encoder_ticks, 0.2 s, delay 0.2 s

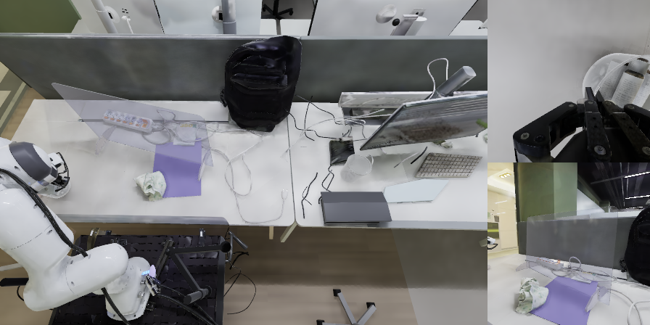R joints 24 32 21 -124 -11 160 48, 393 438 63, -2 16 -99, -6 98 16, 5. Camera 5 -464 1106, 44 1 -90, 1 -100 -1
2317,2416,2291,640,1922,3874,2591,5

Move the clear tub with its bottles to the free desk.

2330,2415,2283,636,1913,3880,2599,0
